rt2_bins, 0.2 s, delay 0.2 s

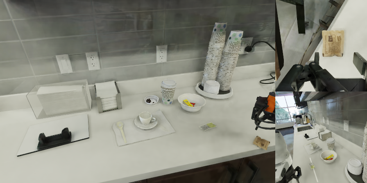R 248 -181 59, 0 0 -100, 100 2 0, 64. Camera 219 508 527, 69 -54 -48, -64 -77 -5

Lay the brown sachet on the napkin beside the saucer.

0 127 128 120 127 127 129 69
